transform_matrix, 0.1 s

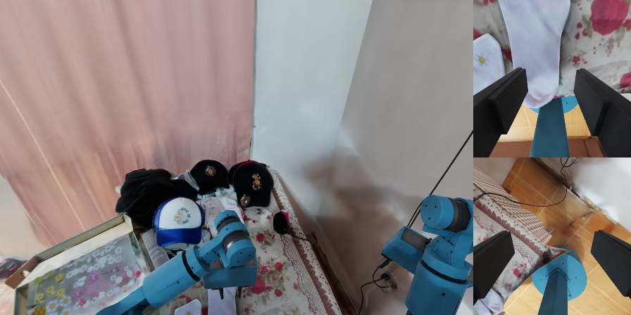R 388 -421 218, 26 0 -97, -66 -73 -17, 72. L 394 26 115, -1 0 -100, 8 -100 0, 42. Base. Camera 55 -1 803, 84 1 -54, 0 -100 -1
right matrix: 0.707 -0.658 0.257 0.388 -0.681 -0.732 -0.002 -0.421 0.190 -0.173 -0.966 0.218; gripper: 0.072
left matrix: 0.997 0.080 -0.011 0.394 0.080 -0.997 0.000 0.026 -0.011 -0.001 -1.000 0.115; gripper: 0.042
base: 0.000 0.000 0.000

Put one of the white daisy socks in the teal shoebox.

right matrix: 0.708 -0.658 0.257 0.388 -0.680 -0.733 -0.002 -0.421 0.190 -0.173 -0.966 0.218
left matrix: 0.997 0.079 -0.001 0.394 0.079 -0.997 -0.002 0.011 -0.001 0.002 -1.000 0.107; gripper: 0.040
